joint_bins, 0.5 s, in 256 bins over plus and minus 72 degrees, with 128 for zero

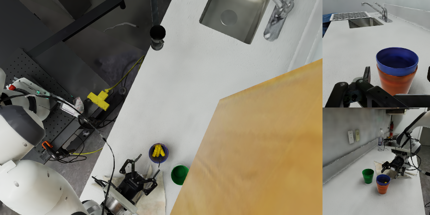R joints 22 37 -31 -114 89 81 32, 550 204 96, -4 98 -18, 100 4 -2, 88. Camera 480 344 966, -5 5 -100, 74 68 0

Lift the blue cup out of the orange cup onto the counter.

128 128 128 128 128 128 128 255
